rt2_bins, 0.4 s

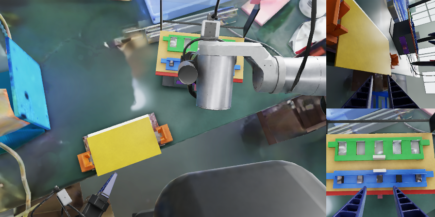R 447 -126 187, 51 -13 -85, -25 -97 0, 43. L 177 184 59, 80 -52 -29, 7 -41 91, 25. Camera 152 36 919, 24 -4 -97, -15 -99 0

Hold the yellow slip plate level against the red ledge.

0 128 129 128 129 128 128 152 124 126 117 82 118 160 193
